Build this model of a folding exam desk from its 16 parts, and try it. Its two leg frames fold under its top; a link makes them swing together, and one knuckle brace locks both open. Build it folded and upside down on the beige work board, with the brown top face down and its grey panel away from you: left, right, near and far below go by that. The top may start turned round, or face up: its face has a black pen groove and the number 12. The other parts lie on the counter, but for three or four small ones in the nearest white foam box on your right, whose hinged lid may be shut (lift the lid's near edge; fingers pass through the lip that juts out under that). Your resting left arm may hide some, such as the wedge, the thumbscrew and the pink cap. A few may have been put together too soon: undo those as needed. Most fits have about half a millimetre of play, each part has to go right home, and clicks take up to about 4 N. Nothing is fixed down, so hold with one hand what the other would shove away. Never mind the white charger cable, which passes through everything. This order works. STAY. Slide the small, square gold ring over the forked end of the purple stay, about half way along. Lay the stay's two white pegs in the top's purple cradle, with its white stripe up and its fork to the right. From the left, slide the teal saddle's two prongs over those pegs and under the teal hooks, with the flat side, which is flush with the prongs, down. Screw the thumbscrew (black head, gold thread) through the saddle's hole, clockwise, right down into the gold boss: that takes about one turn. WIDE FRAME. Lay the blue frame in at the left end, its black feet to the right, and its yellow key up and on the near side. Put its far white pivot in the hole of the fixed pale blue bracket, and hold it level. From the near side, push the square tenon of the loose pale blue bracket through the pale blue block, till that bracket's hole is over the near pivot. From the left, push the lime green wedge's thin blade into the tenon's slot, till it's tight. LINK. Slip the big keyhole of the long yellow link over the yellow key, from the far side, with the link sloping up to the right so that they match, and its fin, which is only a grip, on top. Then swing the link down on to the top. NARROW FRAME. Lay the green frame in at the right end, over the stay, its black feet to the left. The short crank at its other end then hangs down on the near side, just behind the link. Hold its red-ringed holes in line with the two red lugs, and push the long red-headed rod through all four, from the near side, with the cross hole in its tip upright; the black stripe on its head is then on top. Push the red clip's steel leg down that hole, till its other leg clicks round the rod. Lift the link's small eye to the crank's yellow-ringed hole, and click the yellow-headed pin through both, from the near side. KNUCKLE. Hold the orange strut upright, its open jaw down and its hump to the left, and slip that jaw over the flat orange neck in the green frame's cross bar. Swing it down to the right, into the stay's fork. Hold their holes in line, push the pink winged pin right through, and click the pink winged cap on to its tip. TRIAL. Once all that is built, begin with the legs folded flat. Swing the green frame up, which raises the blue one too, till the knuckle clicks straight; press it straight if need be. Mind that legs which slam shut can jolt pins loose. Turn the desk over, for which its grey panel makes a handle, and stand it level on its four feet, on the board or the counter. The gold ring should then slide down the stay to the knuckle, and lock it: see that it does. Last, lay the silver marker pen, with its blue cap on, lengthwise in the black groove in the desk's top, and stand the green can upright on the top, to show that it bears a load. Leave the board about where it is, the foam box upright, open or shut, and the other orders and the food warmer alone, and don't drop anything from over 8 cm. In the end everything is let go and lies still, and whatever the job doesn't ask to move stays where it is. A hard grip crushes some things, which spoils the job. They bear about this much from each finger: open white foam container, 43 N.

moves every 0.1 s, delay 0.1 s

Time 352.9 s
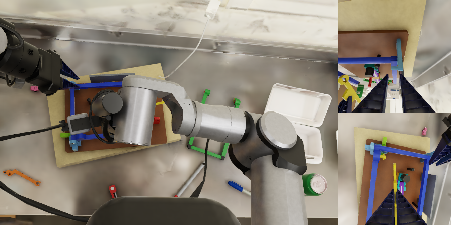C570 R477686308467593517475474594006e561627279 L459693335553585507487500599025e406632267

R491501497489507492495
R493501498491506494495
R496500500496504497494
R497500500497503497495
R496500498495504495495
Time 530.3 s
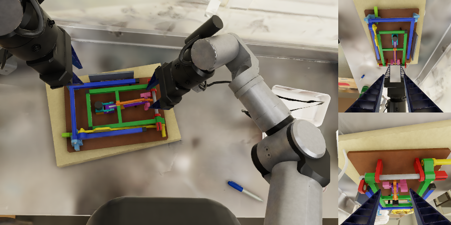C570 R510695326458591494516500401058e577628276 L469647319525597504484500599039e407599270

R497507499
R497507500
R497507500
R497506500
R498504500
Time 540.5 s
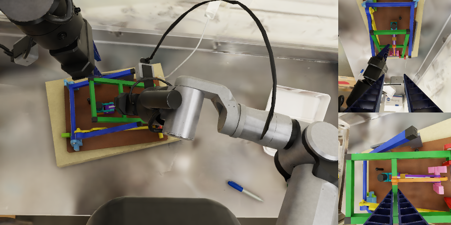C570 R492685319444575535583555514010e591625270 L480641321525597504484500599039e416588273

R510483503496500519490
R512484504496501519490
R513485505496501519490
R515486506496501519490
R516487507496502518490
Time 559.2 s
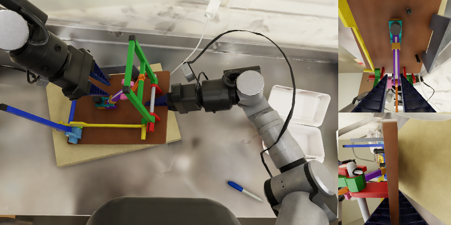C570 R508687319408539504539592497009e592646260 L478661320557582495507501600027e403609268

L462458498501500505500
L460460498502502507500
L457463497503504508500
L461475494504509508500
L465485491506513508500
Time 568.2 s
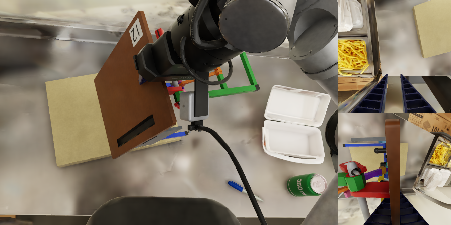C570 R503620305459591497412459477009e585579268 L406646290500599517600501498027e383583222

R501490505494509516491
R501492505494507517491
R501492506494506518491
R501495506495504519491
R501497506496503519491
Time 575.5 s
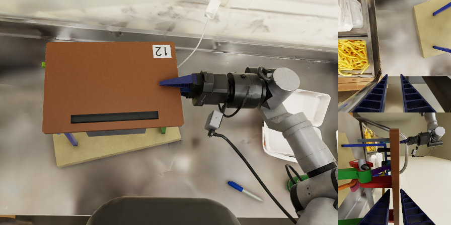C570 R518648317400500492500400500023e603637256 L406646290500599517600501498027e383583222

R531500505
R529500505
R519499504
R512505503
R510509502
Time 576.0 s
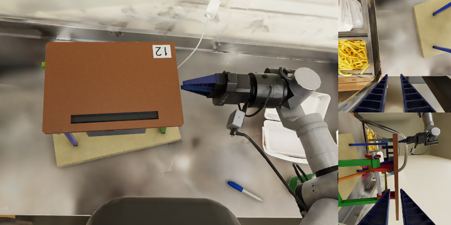C570 R529649318400500492500400500023e604637256 L406646290500599517600501498027e383583222

R509511502
R507509502e494507501
R506507501e495507501
R506505502
R505506501
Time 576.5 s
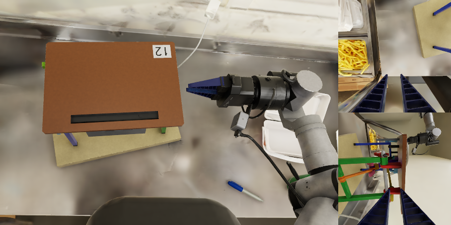C570 R532653318400500493500400500023e602638256 L406646290500599517600501498027e383583222

R504506501
R504506501
R503504501
R501502500
hold
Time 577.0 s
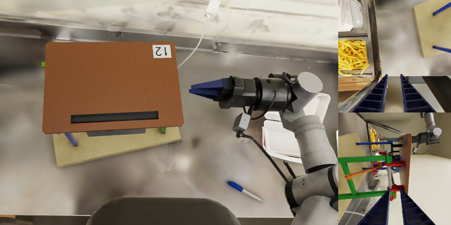C570 R534655319400500493500400500023e601639257 L406646290500599517600501498027e383583222

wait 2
R499502503508501499500
R499503505516501498500
R499501507519501497500
R499501508519501497500
R499500508519501497500
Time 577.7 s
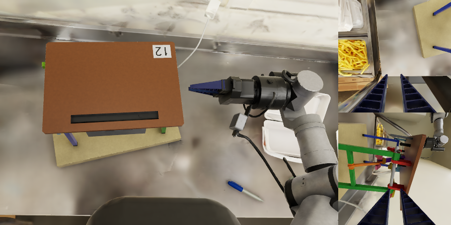C570 R534657321400507495495404474023e600639258 L406646290500599517600501498027e383583222

R500501508518501497500
R500501507519501497500
R499501508519500497500
R499501507518500497500
R499500508518500497500
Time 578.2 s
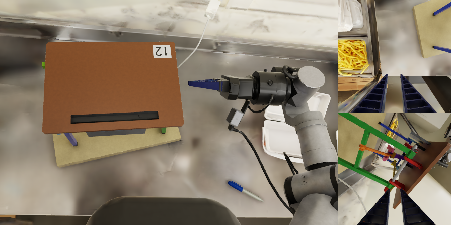C570 R533658324401515499488419443023e600638259 L406646290500599517600501498027e383583222

R500501507519499497500
R500501508519499497500
R499501508518499496500
R499501508518499496500
R499500507519498496500
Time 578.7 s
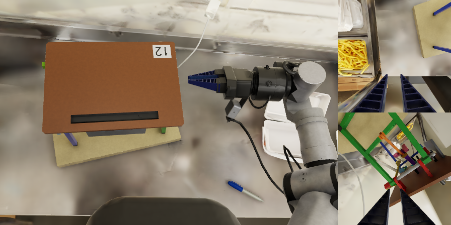C570 R533660328403523504484444419023e599637260 L406646290500599517600501498027e383583222

R499501507519498496500
R499501508518498496500
R499501508518498496500
R499500508518498495500
R499501507518498495500
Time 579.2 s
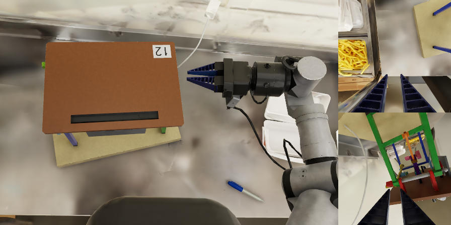C570 R533661332405531509484480403023e598636261 L406646290500599517600501498027e383583222

R499500508519497495500
R500501508518497495500
R500499505510498497500
R500499502
R500498501
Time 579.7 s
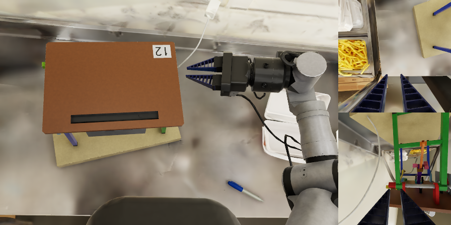C570 R533661334407535512487500401023e599635261 L406646290500599517600501498027e383583222

R500500500
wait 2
R510500489499501498500
R520500477499502496500
R524500472499502496500
R513500481
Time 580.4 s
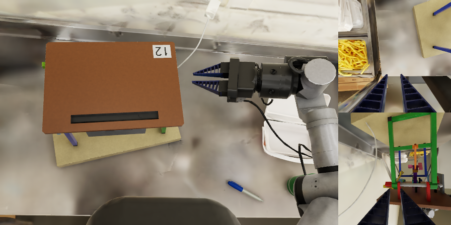C570 R539662327409539514485498401023e606634254 L406646290500599517600501498027e383583222

R514499482499500497500
R520498477499501496500
R524499474499502495500
R514501482499501497500
R514499482499501498500
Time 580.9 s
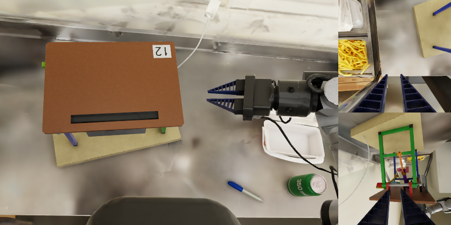C570 R548662315412545514483497402023e617629240 L406646290500599517600501498027e383583222

R520499477499502497500
R525500473499502495500
R514500483499501497500
R514500483499501497500
R520499477499502496500
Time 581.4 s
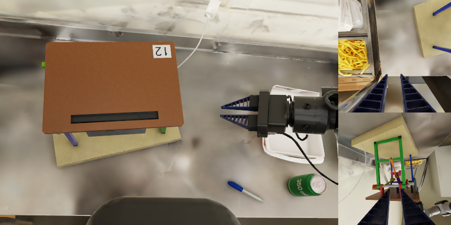C570 R557662305415550515480496402023e622623230 L406646290500599517600501498027e383583222

R524500473498502495500
R514500482
R514500483499501497500
R520499477500502496500
R524500473499502495500
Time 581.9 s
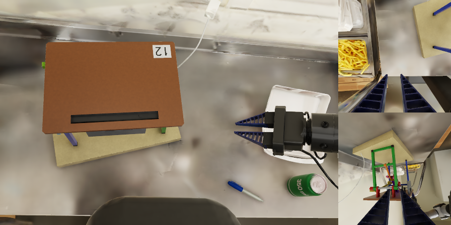C570 R566662294419557517477496403023e625614219 L406646290500599517600501498027e383583222

R515501482498501497500e502490483
R514500482499501498500e501495482
R520499477499502497500
R524500473498502495500
R515500483499502497500
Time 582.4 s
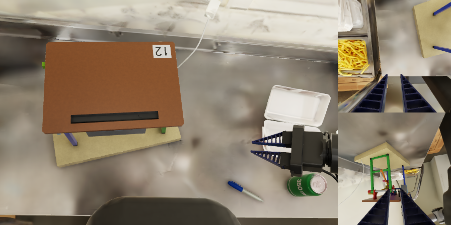C570 R576662282424563517474495404023e625609207 L406646290500599517600501498027e383583222

R514500483500502497500
R520500477500502496500
R523499473499502496500
R514499484499501497500
R514504485499502497500
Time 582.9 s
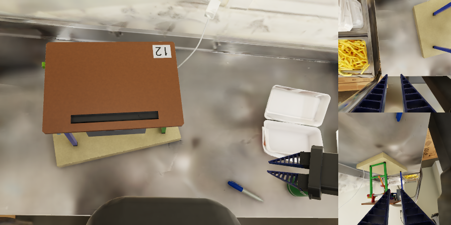C570 R586663271429568519471495405023e623610194 L406646290500599517600501498027e383583222

R519508478499502496500
R523510474499503496500
R514505485500502497500
R510515490500502497500
R510526489500502496500
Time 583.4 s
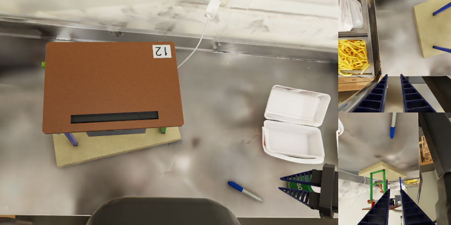C570 R593668262434572520467496406023e621612188 L406646290500599517600501498027e383583222

R510532486499503496500
R505518492
R501520497499501498500
R501530500499502496500
R500536499499502496500
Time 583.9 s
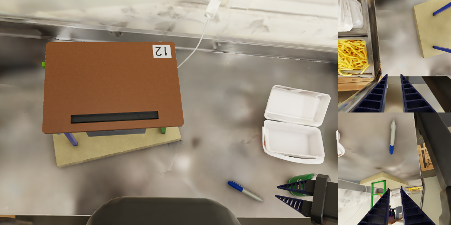C570 R596682258440577521463497407023e620615184 L406646290500599517600501498027e383583222

R499522499
R498522500500501498500
R500530501500503496500
R498533499499503496500
R498522500e498512500
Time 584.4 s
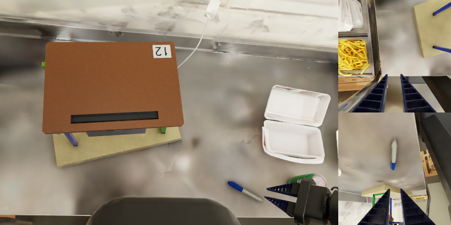C570 R596697258446581523459498409023e619618184 L406646290500599517600501498027e383583222

R498517501500501499500e498512500
R500518502500501498500
R501517500500501498500
R500513501500502498500
R500511501
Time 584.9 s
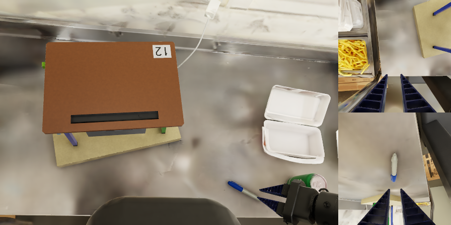C570 R596706258449583523458499409023e618623184 L406646290500599517600501498027e383583222

R499508500
R500508500
R501508501500501499500
R501507501
R500507501500501499500
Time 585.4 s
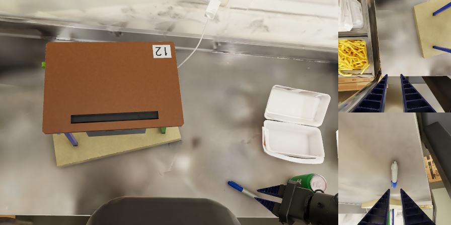C570 R596710258450584523457500410023e618624185 L406646290500599517600501498027e383583222

R500505501
hold
hold
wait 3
R496505502
R493510503
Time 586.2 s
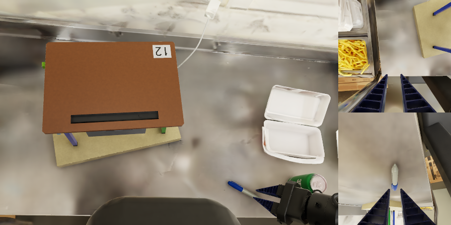C570 R596712259451584524456500410023e618625185 L406646290500599517600501498027e383583222

R492510502500501500500
R495507501
R496506501
R497506502
R497506502
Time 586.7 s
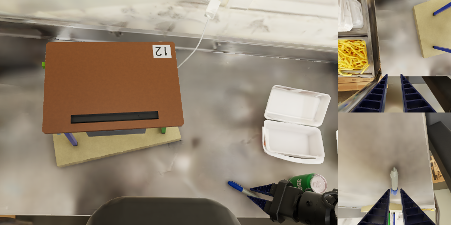C570 R593716260451584524456500410023e618627186 L406646290500599517600501498027e383583222

R497506502
R499504501
R500504500
R499504500
R499502500
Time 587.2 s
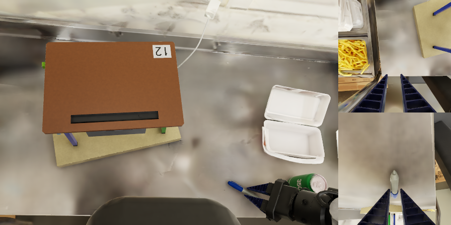C570 R592718260451584524456500410023e617629186 L406646290500599517600501498027e383583222

R500501500
R501500500
hold
R501500500500500500477
R501500500500500500477
R501500500500500500488
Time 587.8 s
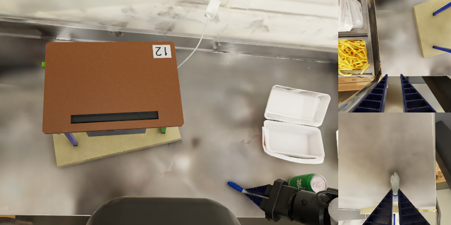C570 R592718260451584524456500410012e617629186 L406646290500599517600501498027e383583222

R500500500500500500489
R500500501500500500489
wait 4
R500483499
R500467499
R500453500501497500490
